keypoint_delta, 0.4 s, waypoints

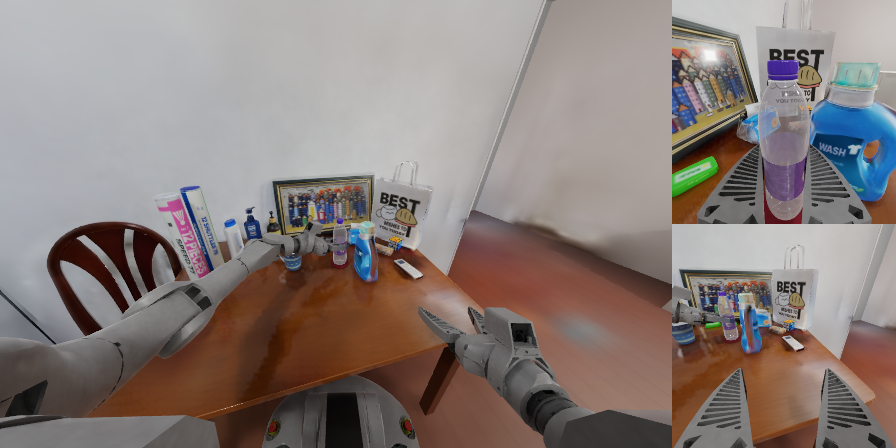R 289 425 333, 1 39 92, 100 -1 -1, 119. L 25 478 741, 73 34 59, 63 -1 -77, 66. Base. Camera 592, 0 46 89, 100 -1 0

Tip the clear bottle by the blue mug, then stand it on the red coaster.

R500500500 L501506501493501508507500492 B500500500
